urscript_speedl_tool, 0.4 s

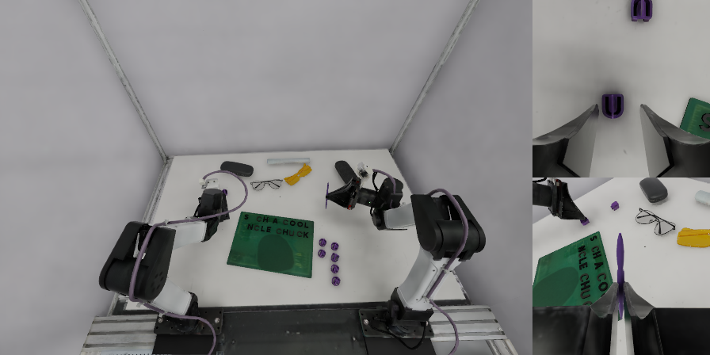R 214 685 490, -92 2 40, 38 31 87, 6. L -211 777 485, -13 62 78, 98 -2 18, 45. Camera 825, -2 76 65, 100 3 0

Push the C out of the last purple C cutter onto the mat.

speedl(in_tool([0.000, 0.000, 0.000, 0.00, 0.00, 0.00]), a=5) # right
rq_move(255) # right
speedl(in_tool([-0.003, 0.000, 0.000, 0.01, 0.00, 0.01]), a=5) # left
rq_move(126) # left
